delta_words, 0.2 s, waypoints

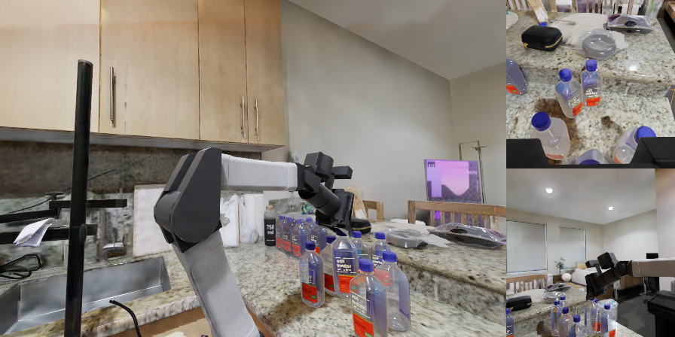R 244 152 570, 68 47 55, 63 0 -78, 26. Camera 376, 0 -6 100, 100 3 0

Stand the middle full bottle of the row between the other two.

R left 21 down 35 near 4 tipnear 2 ccw 2 tipleft 2 close 26
